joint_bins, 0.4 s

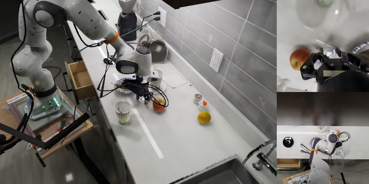R joints -54 22 9 -125 -6 147 -47, 395 -396 10, 1 1 -100, -13 99 1, 60. Camera -191 -1013 876, 49 54 -68, 74 -67 0

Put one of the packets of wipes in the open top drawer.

128 130 128 130 128 126 128 123
